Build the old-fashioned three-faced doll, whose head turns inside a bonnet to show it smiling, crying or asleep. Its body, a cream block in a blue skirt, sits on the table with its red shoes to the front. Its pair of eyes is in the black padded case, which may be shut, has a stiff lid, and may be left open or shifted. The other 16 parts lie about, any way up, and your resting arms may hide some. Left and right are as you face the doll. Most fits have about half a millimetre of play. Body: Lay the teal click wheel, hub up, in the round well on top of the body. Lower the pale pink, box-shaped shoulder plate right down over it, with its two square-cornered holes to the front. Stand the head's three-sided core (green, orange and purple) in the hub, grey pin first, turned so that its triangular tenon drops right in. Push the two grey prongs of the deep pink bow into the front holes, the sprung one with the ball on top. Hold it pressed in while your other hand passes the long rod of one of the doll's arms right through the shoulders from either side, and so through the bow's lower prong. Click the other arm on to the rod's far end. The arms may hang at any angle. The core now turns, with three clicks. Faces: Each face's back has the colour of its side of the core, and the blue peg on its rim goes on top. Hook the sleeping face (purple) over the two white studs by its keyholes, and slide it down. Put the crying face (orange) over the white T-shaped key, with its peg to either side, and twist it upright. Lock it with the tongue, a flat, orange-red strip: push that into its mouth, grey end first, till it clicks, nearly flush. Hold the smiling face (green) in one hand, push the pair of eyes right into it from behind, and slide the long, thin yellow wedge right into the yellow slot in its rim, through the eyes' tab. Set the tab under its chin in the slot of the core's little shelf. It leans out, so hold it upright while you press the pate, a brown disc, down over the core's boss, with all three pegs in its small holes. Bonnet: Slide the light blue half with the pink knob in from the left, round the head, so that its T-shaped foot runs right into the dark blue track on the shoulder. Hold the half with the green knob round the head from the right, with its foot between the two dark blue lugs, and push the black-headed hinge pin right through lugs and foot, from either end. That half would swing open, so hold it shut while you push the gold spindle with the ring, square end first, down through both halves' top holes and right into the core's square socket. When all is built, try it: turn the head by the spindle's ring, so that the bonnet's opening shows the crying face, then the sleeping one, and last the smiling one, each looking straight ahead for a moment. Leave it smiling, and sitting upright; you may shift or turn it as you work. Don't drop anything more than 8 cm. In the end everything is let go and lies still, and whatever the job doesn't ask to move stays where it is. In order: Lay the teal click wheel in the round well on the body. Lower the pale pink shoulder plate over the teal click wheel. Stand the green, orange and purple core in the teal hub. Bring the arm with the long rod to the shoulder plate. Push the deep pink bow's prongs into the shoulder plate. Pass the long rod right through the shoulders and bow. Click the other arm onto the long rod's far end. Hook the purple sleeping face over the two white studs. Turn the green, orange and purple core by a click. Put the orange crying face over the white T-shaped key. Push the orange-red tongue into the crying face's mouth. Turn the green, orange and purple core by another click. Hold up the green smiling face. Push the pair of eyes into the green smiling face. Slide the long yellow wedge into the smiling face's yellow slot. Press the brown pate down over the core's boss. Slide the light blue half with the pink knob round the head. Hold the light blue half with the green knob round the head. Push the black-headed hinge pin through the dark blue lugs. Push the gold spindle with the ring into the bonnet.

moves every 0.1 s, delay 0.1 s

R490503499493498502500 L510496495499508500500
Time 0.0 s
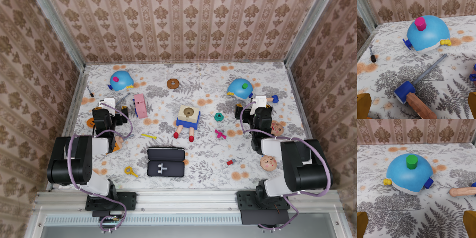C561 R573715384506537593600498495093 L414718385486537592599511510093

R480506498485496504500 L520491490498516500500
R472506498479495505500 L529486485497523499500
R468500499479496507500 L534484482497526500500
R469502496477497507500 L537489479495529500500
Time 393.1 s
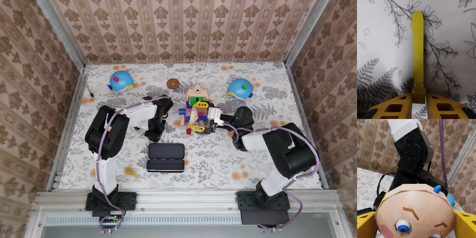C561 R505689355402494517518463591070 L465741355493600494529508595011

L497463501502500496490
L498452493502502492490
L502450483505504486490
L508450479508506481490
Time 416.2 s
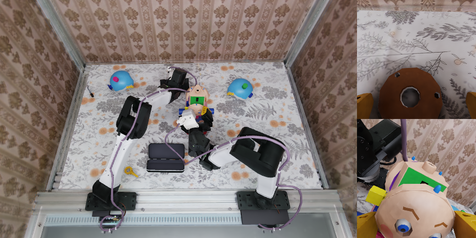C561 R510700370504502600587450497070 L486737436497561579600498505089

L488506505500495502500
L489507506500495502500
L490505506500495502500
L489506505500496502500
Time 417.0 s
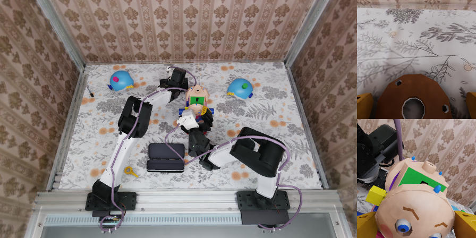C561 R510700370504502600587450497070 L484740439496561579600498507089

L492501501500497502500
L492502500500497502500
L492503500500497502500
L492503500500497502500
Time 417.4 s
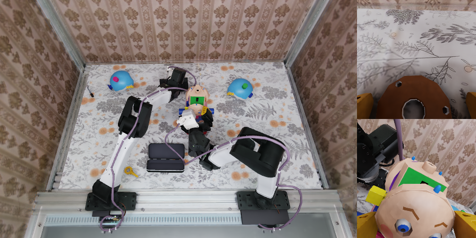C561 R510700370504502600587450497070 L484740439496561579600498507089

L493503500500497501500
L495503499
L497503499
L499503498
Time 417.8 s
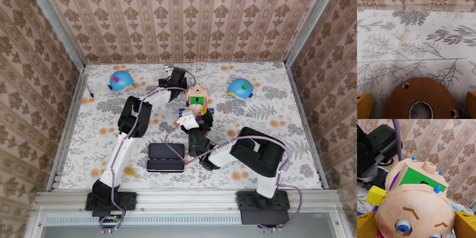C561 R510700370504502600587450497070 L482740440493561579600500509089

L500503498
L500503498
L500503498
L500503498
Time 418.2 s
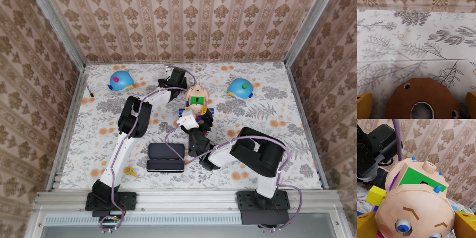C561 R510700370504502600587450497070 L482740440492561579600500510089

L500503498
L501502499
hold
hold
L501500499500501500460
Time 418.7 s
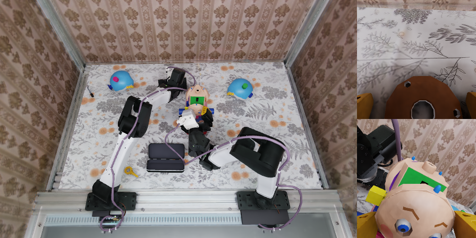C561 R510700370504502600587450497070 L482740440492561579599500510089

L501500499500501500460
L501500499500501501460
L501500499499501501460
L501500499499501501460
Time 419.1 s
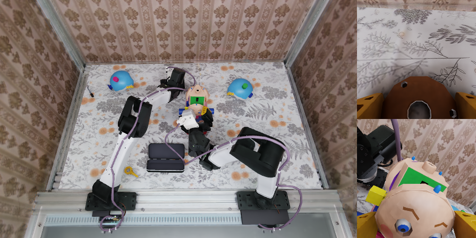C561 R510700370504502600587450497070 L482740440492561579599499510067

L500500500499500501460
hold
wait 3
R501500504 L497488497
R502499508 L495476495
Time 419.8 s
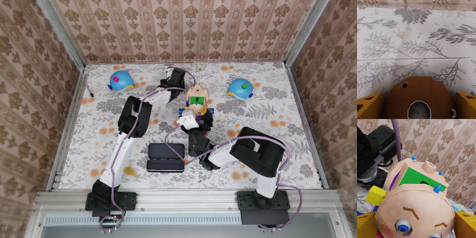C561 R511700370504502600587450497070 L482740440492561579599499510067

R502499510 L492464489499502501490
R499498510 L490451482498504501490
R496498508 L490446482499505501490
R494498509 L498437482500510500490
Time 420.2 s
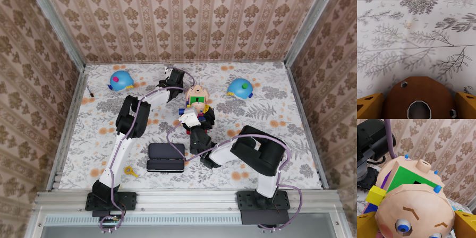C561 R513700373506502600587450496070 L479739435490566575599504509067

R493497510 L505434479500515500490
R493497510 L508442478499516500490
R492498507 L510445475498518500490
R492499505 L512447471497520500490
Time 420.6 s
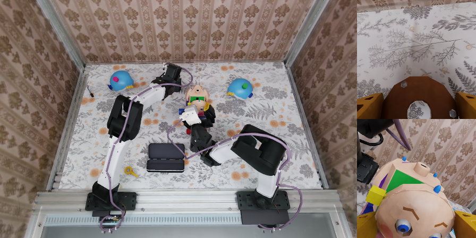C561 R513699375506501600587451496070 L478727428495569572600508499067

R492500503 L511454472497519500490
R492500503 L510451472497521500490
R493499503 L511450471497523500490
R493499503 L511451469496526500490
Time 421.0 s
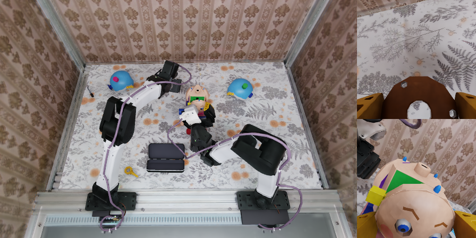C561 R513699375506502600587450496070 L479719421504574567598511482067

R494500503 L511452469495528499490
R496502502 L512456471495530499490
R498503501 L511458473495530498490
R499504501 L512456477497530497490
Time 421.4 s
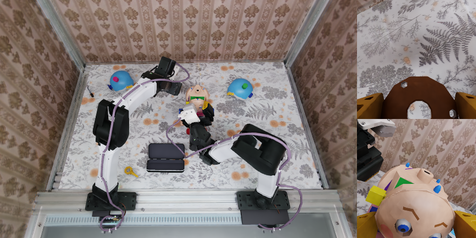C561 R512698376504501600587451497070 L481713412516581556590511459067

R499503500 L514451479499530496490
R499503500 L515448480500531494490
R500503500 L515448480500531494490
R500503500 L515451480500531492490
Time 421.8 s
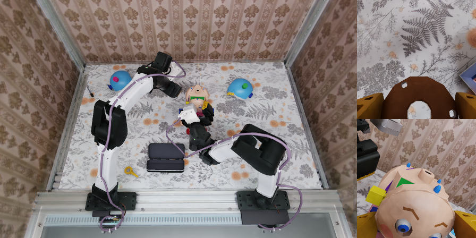C561 R511698376504501600587451497070 L483710407525586544579508439067

R500502500 L514457479500531491490
L514465477499532490490
L514470476499532489490
L516472477499532488490
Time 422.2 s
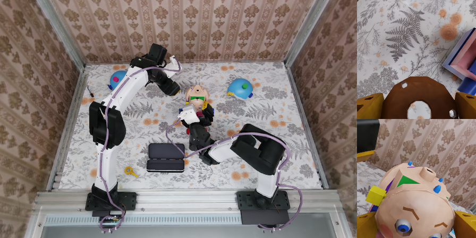C561 R511699376504502600587450497070 L485700402540586532558503418067

L517475477499531487490
L517478476499531485490
L516478474500530484490
L515477476501528483490
